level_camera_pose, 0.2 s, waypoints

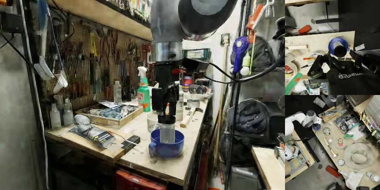R 75 154 414, 3 100 -1, -55 1 -84, 79. Camera 260, 0 19 98, 100 2 0
R519539353503600499445501416079

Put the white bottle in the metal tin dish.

R518519354502600499445500416088
